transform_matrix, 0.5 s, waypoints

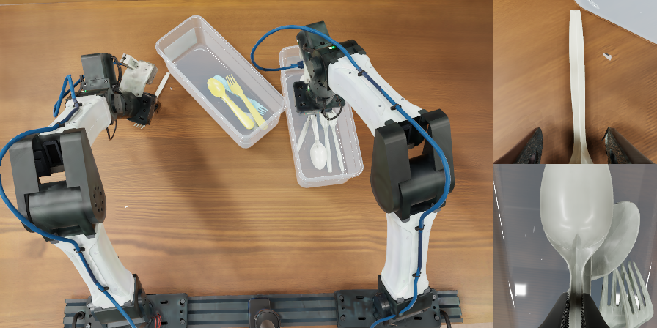R 431 -127 41, 12 1 -99, 10 -100 0, 8. L 464 253 16, 46 -27 -85, -40 -91 7, 41. Camera 21 29 903, 31 0 -95, -2 -100 0
right matrix: 0.988 0.099 0.117 0.431 0.098 -0.995 0.009 -0.127 0.117 0.003 -0.993 0.041; gripper: 0.008
left matrix: 0.794 -0.402 0.455 0.464 -0.309 -0.913 -0.268 0.253 0.523 0.072 -0.849 0.016; gripper: 0.041

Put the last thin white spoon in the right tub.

right matrix: 0.988 0.098 0.120 0.432 0.098 -0.995 0.012 -0.127 0.120 0.000 -0.993 0.043; gripper: 0.001
left matrix: 0.802 -0.404 0.440 0.461 -0.311 -0.911 -0.269 0.251 0.509 0.079 -0.857 0.012; gripper: 0.037
